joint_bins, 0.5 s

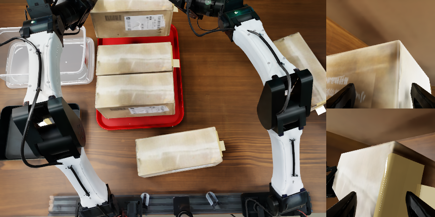R joints 15 137 122 -9 -42 47, 592 33 240, 46 83 -31, 23 -45 -86, 51. L joints 13 122 110 -27 37 -37, 584 271 255, 74 -46 -49, 15 -60 79, 57. Camera 34 67 920, 30 1 -95, -4 -100 -2

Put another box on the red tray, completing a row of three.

128 136 96 167 130 129 136 128 133 93 165 125 127 150
